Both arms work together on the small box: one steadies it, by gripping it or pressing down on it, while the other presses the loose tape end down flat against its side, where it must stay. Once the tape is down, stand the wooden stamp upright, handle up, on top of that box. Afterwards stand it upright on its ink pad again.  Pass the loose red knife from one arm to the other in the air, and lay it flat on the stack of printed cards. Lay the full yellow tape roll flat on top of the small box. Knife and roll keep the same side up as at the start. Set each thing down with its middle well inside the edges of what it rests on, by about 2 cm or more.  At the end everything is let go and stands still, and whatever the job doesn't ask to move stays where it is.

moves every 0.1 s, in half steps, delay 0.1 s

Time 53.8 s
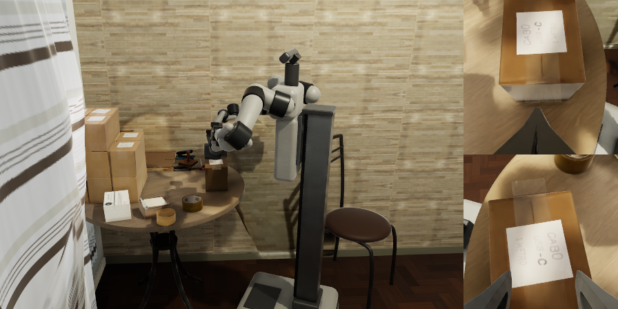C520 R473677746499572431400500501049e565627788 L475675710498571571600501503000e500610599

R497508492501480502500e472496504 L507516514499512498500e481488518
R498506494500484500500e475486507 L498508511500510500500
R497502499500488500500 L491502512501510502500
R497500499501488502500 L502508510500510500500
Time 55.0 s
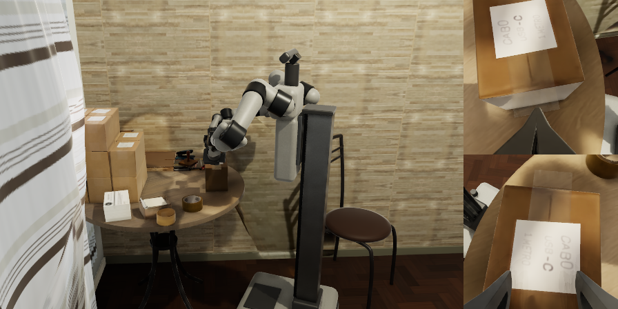C520 R474682744513572432402500482049e556625786 L476682714508571570599500490000e496610604

R497496499
R497496499
R498496501
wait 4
R500504500
R502510499
R502512499
R504514499e493482505
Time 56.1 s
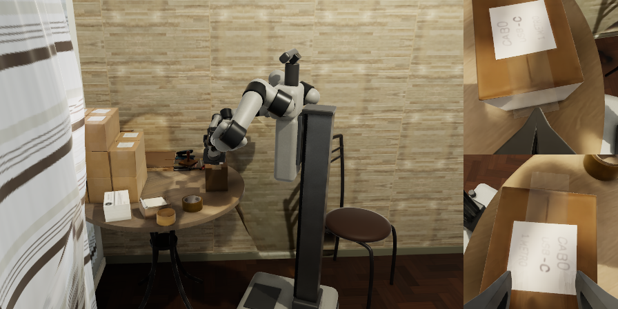C520 R473682744512572432402499482049e556625786 L476682714508571570599499490000e496610604

R504518501e493478505
R506514500
R500508506502504499500
R503512501
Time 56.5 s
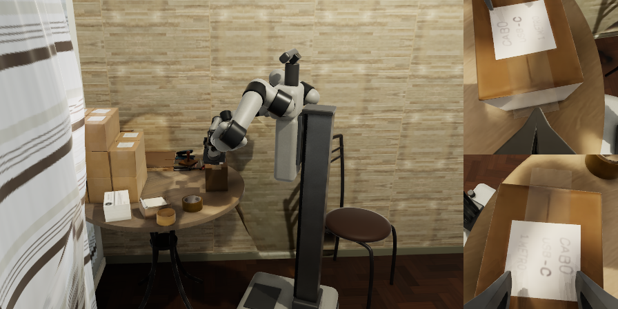C520 R473684743512572431402499482049e555624786 L476682714508571570599499490000e496610604

R505514502
R505514502e494488502
R505516502e492486503
R506512500
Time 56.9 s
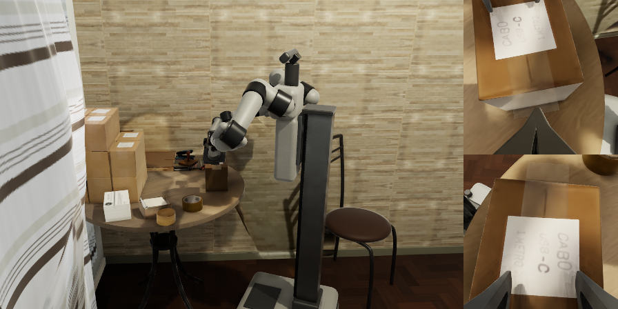C520 R474688743512572431401500483049e554623786 L476682714508571570599499490000e496610604

R499506503
R501508502
R503512501
R503512501
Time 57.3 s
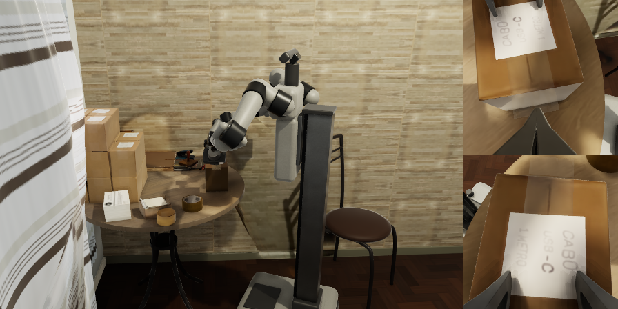C520 R474688744511572431401499483049e554623786 L476682714508571570599499490000e496610604

R503514501
R503514501e494492500
R500500500500500500500
R500500500
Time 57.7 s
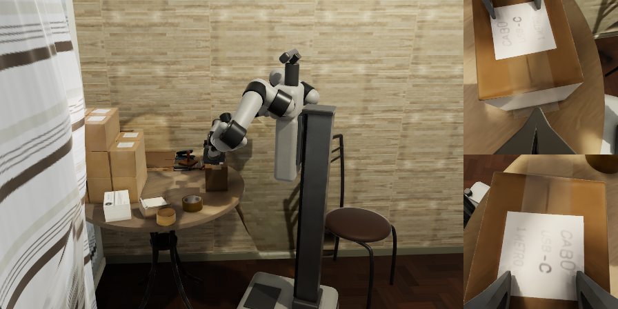C520 R473688744511572431402498482050e553622786 L477682714508571570599499489000e496610604

hold
R503504501
R504510501
R504514501
R503510501
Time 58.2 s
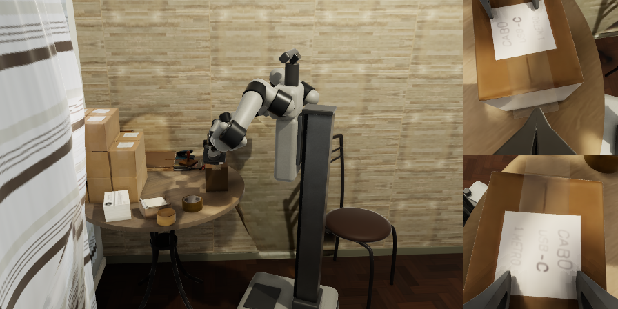C520 R473688744511572431402498483050e553622786 L477682714508571570599499489000e496610604

R503508501
R504508501
R504508501
R504508501
R503508501
R504508501
R504508501
R504508501 L500504500
R504508501 L499510503
R504508501 L501512504
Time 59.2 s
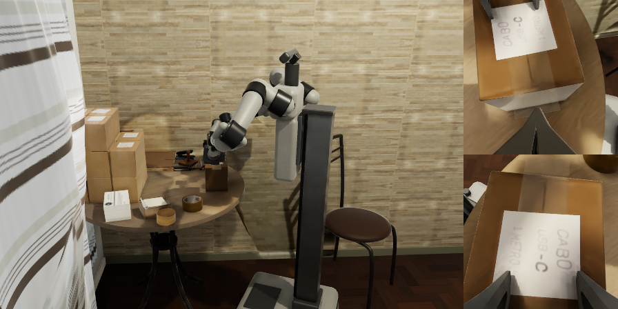C520 R473688744510572431402498483050e552622786 L476682714507571570599500489000e496611604

R504508501 L504512505
R504508501 L504514505500502500500
R504508501 L503514503
R504508501 L503514503
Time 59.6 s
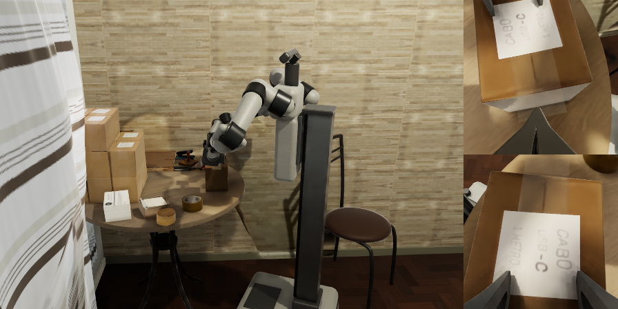C520 R473688744510572431402498483050e552622786 L475684715507571570599501489000e495613606

R503508501 L506516504e495502508
R504508501 L506516504499502498500e495500508
R504508501 L503512503
R504508501 L496508506
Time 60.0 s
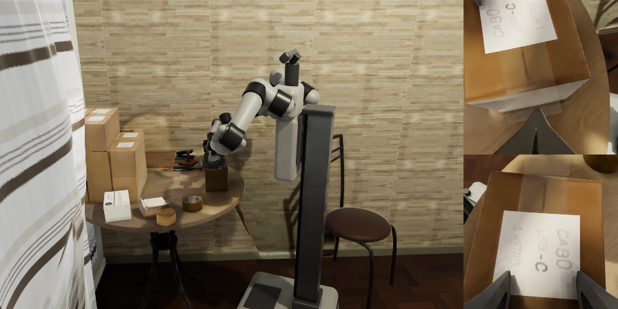C520 R473688744510572431402498483050e552622786 L476688715509571570599500488000e495614607

R504508501 L498510505
R504508501 L501512502
R504508501 L503514501
R504508501 L503514501
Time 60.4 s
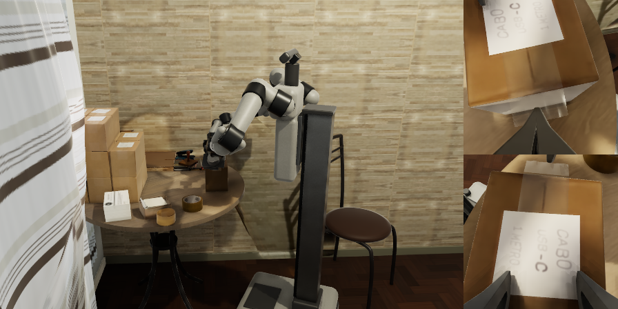C520 R473688744510572431402498483050e552622786 L476689716508571570599501488000e495615608

R504508501 L503516501
R504508501 L503514503
R504508501 L503514501
R504508501 L503508503
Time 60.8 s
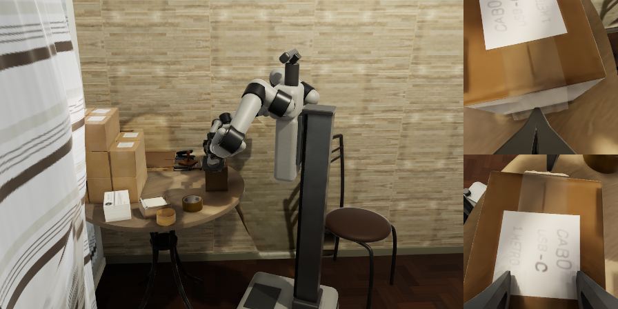C520 R473688744510572431402498483050e552622786 L475692716508571570599501488000e495617608

R504508501 L504506505
R504508501 L503502509
R504508501 L503502509
R504508501 L503500509
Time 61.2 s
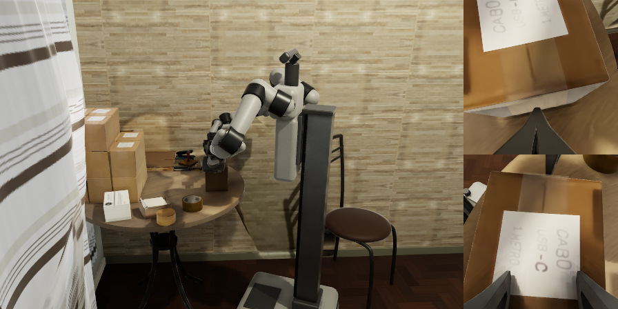C520 R473688744510572431402498483050e552622786 L476693718508571570599501488000e494618609

R504508501 L501502508
R504508501 L499502509
R505508502 L500498511
R504508501 L500500500
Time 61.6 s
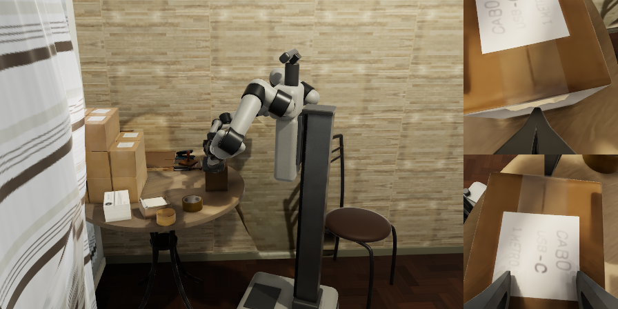C520 R472688744510572431402498483050e552622786 L475693718508571569599500488000e494619610

R504508501 L500500500
R506508500
R504506501
R504506501
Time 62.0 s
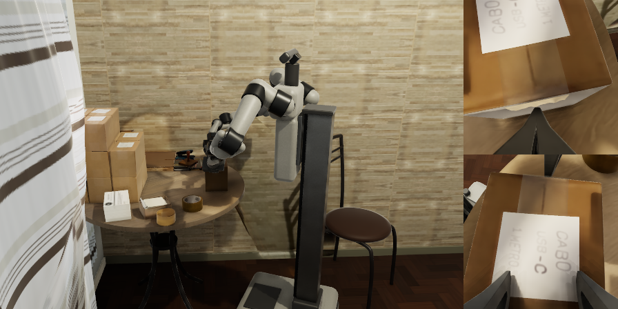C520 R472688744510572431402498483050e554620787 L475694718508571570599500488000e494618609

R507478502502514499500 L502498489
R510450503502530499500 L504494477
R506438511500536500500 L504494469
R499444526502538499500 L506494468
R484462544502538499500 L503492473
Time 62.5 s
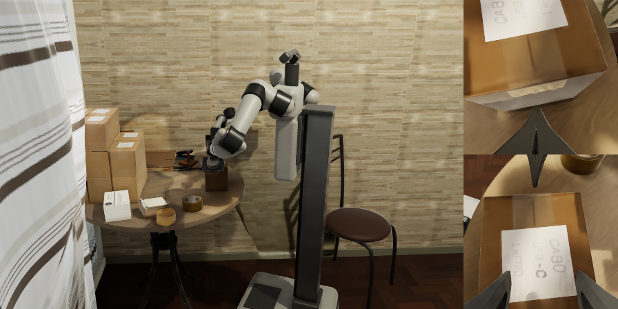C520 R472680745493572430400498508050e559614790 L475693714507571570599501488000e495616607

R474474556500536500500 L503488478
R463488569499536498500 L490482484503500497500
R461492567500534500500 L480472492507502495500
R471496549502524499500 L479476495508500497500
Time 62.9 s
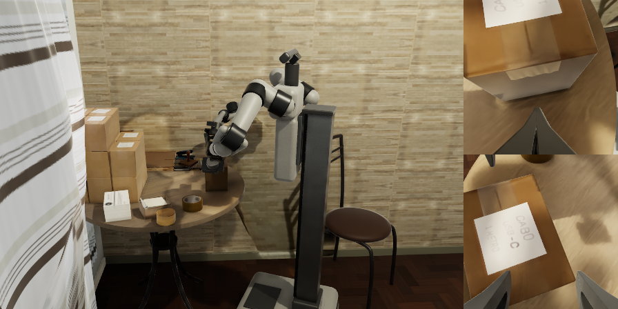C520 R466677757477572434405499531050e562609792 L474690711510569572599500486000e496613605

R471492544500522500500 L471474498508500499500
R465492555498528501500 L468472499508500497500
R467492550501524502500 L471476502506500498500
R469492543500524500500 L471472502508500497500
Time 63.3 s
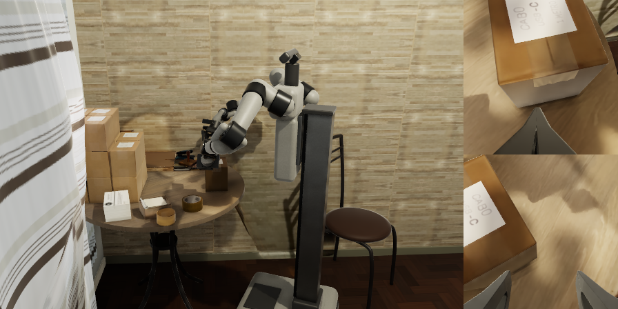C520 R460677768466573440412498547050e562609792 L468685711510565575599501486000e496611604

R462490548498528501500 L468470505509500497500
R468490546498524501500 L469474503508500499500
R468490546499524503500 L472472504508500497500
R463492550498528501500 L470468505509502495500
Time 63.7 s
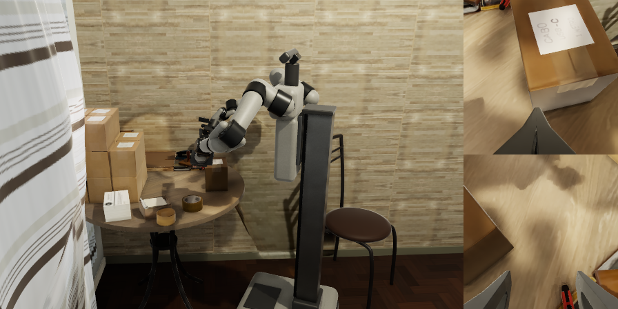C520 R456678776458572445420499560050e561610792 L463681712512561578599500485000e495610604

R467490544500524500500 L468472505508500499500
R467494544501524502500 L469470507508500499500
R461498550499530503500 L472468510511502496500
R470500541499524503500 L472472506509500497500
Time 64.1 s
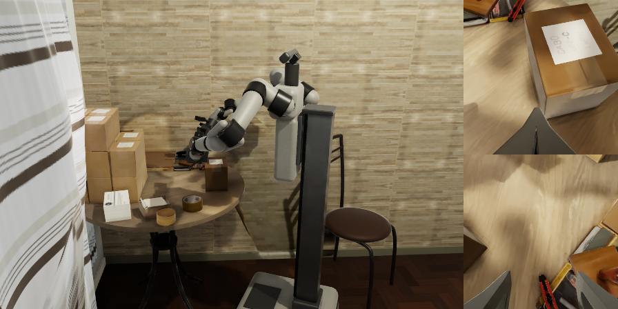C520 R449679788447573456435499576050e558613791 L456675712514556582599500484000e494610605

R472504535498520501500 L472472506508500499500
R469508537498522501500 L475472507508502497500
R470512541499524503500 L470472506508500497500
R479500518499512503500 L483478506506500498500
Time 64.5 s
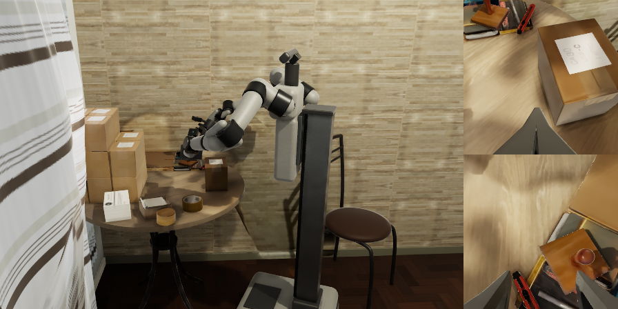C520 R444682796441573465448499585050e554616789 L450671713514552584599500483000e493610606

R483500512499510503500 L489484506506500498500
R485504518500512500500 L489484506506500498500
R484502521500512500500 L484482504
R486502516500510500500 L491486503506500498500
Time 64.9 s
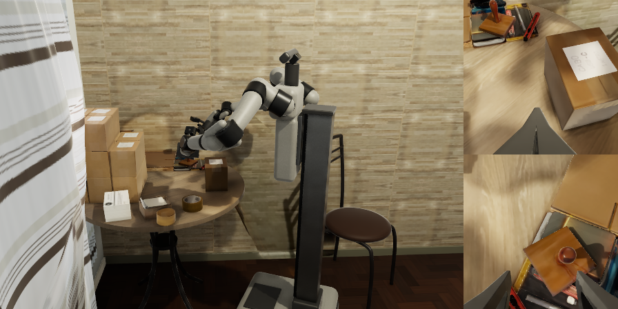C520 R442684799439572468454500589050e552618788 L449669714515550585599500483000e493610606

R486498514501508502500 L491486503
R486496514501506502500 L491488503
R488496515501506502500 L493490505503502497500
R488496513501506502500 L491488505
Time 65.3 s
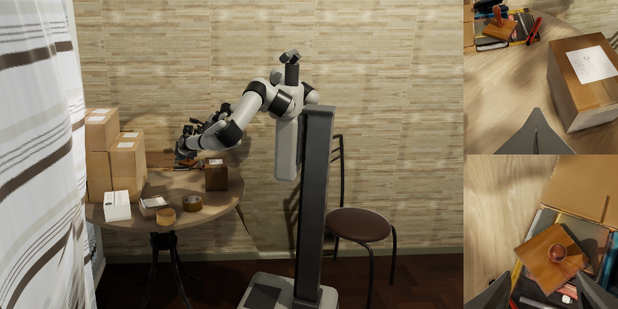C520 R440686801437572472459500591050e550620787 L447667714516548586598500482000e492610607

R490494512501506502500 L491486505
R492494507 L497488503
R492490503 L499492503
R494490502 L498496501
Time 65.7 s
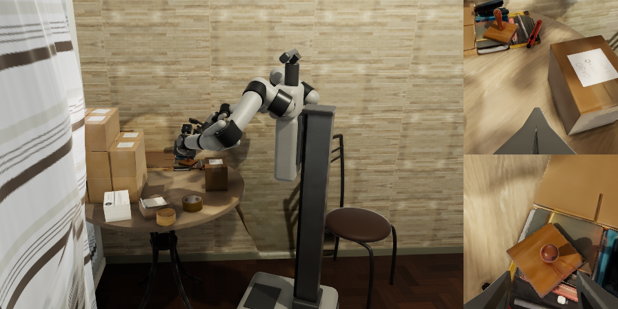C520 R439687803436572473462500592050e549621786 L446666714516548586598500482000e492611607

R495490504 L498496501
R495490504 L500496500
R494488502 L501494502
R496490501 L500496500
R497494499
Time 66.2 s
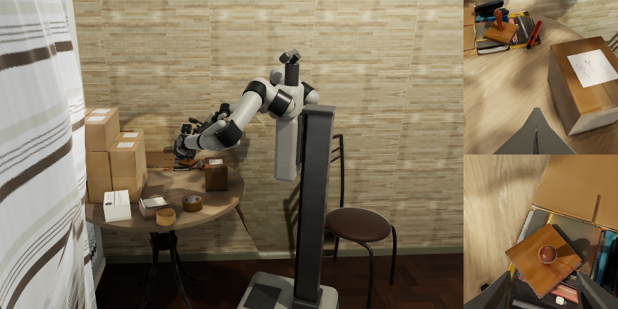C520 R439686803436572474462500592050e549621786 L446666714516547587598499482000e492611607

hold
hold
R489524498
R479546495
R481540490
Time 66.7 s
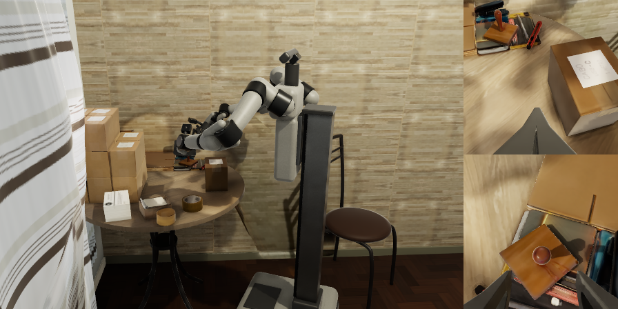C520 R437688805435572476463498593050e547621785 L446666714516547587598499482000e492610607

R481532482
R480528490
R482526492
R484518486
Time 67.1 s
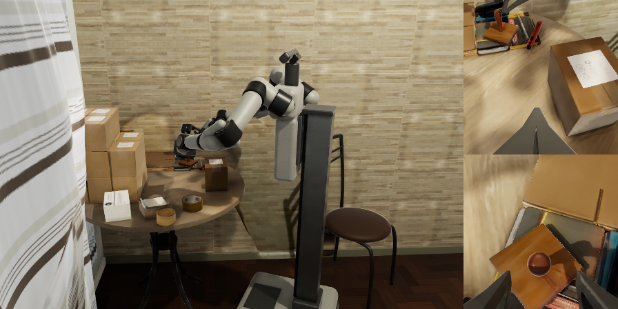C520 R434697803436573475463499593050e540625781 L446666714516547587598499482000e492610607

R485512488
R487508494
R487508492
R486508490
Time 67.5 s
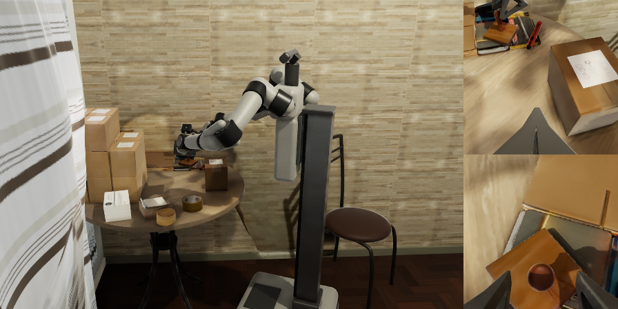C520 R432699802436573475463499593050e536627778 L446666714516547587598499482000e492610607

R488508490
R488508491
R494504494
R495500493
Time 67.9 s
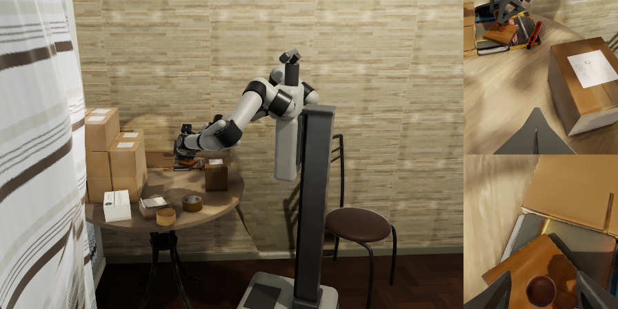C520 R430701801436572475463499593050e534627776 L446666714516547587598499482000e492610607

R498498494
R499498496
hold
hold
